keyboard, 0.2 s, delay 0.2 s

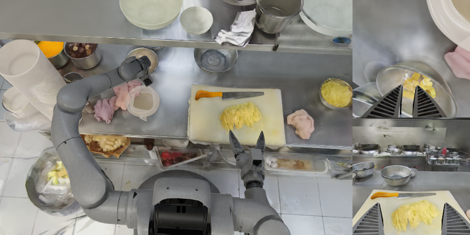R 290 1083 374, 5 35 93, 100 -1 -5, 119. L -165 1221 797, 2 81 59, -86 32 -40, 24. Camera 1294, 0 93 38, 100 0 0

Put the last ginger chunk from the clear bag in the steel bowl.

L> z11
